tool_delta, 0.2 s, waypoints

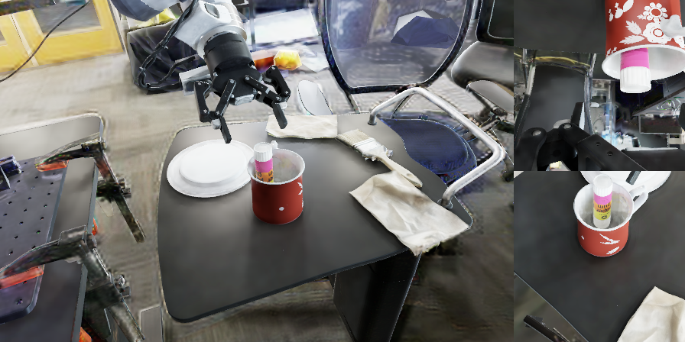R -21 282 451, 29 59 -75, 93 3 37, 88. Camera 431, -5 62 78, 100 8 0

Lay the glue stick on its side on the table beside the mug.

R506494496502498504500
